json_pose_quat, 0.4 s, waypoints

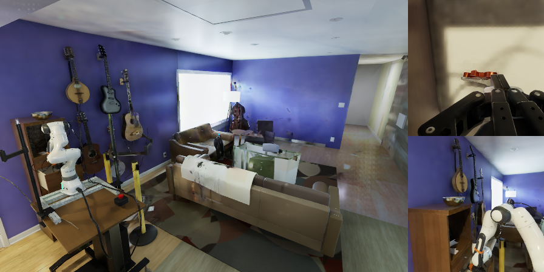R 460 -107 -59, -3 1 -100, 100 4 -3, 2. Camera -2014 610 1016, 56 -78 -28, -81 -58 0
{"arm": {"position": [0.460, -0.107, -0.059], "rotation": [0.014, -0.691, -0.722, 0.007], "gripper": 0.002}}

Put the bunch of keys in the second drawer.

{"arm": {"position": [0.476, -0.114, -0.062], "rotation": [0.001, -0.688, -0.726, 0.000], "gripper": 0.000}}
